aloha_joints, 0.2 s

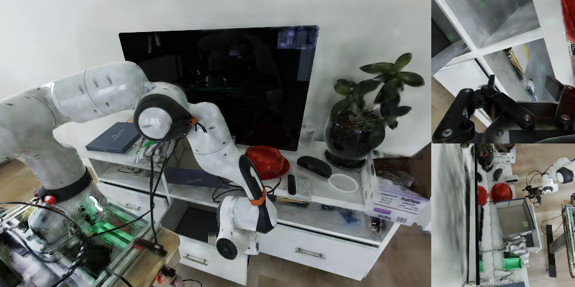R joints -58 77 -6 -90 117 121 -51, 408 -479 430, 87 -5 -48, 43 -40 81, 79. Camera -185 -631 1190, 72 43 -55, 48 -88 -7
[-1.005, 1.336, -0.099, -1.574, 2.035, 2.111, -0.888, 0.91]

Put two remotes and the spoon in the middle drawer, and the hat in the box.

[-1.084, 1.326, -0.088, -1.530, 2.124, 1.961, -1.147, 0.91]
